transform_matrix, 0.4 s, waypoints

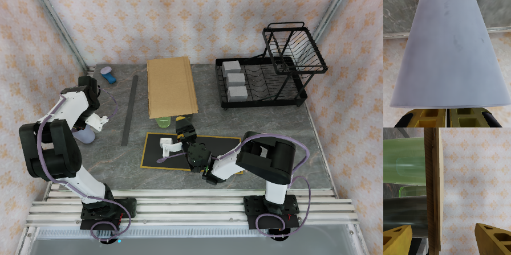R 279 32 165, 94 34 0, 0 1 100, 62. L 313 461 134, 4 69 -72, -100 8 2, 4. Camera -131 -2 854, 49 -1 -87, -2 -100 0
right matrix: -0.342 0.001 0.940 0.279 0.940 0.009 0.342 0.032 -0.008 1.000 -0.004 0.165; gripper: 0.062
left matrix: -0.068 -0.997 0.044 0.313 -0.722 0.079 0.688 0.461 -0.689 0.015 -0.725 0.134; gripper: 0.004

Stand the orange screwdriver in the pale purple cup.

right matrix: -0.345 0.005 0.939 0.281 0.939 0.016 0.345 0.033 -0.013 1.000 -0.010 0.161
left gripper: 0.000
